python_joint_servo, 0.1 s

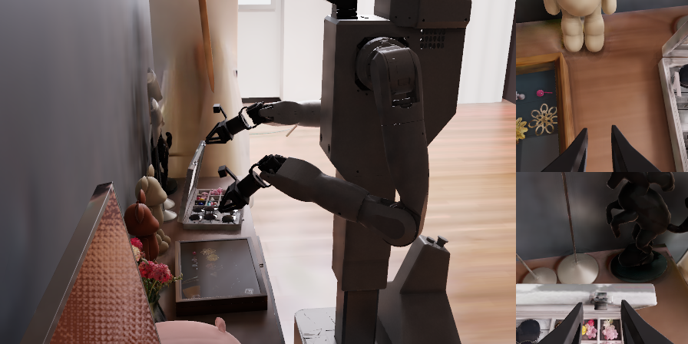R joints 22 -43 -2 127 -57 -32 -37, 500 -364 241, 87 -13 -48, -15 -99 0, 31. L joints -8 16 -33 -118 37 48 -44, 472 30 132, 73 -11 -67, -15 -99 0, 19. Camera 541 1799 900, -10 -93 -34, -99 10 0
right.servo_j([0.385, -0.745, -0.038, 2.215, -1.004, -0.551, -0.646])
right.gripper.move(0.031)
left.servo_j([-0.133, 0.274, -0.572, -2.060, 0.647, 0.832, -0.763])
left.gripper.move(0.019)

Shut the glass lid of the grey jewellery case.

right.servo_j([0.360, -0.745, -0.022, 2.192, -0.998, -0.548, -0.644])
right.gripper.move(0.032)
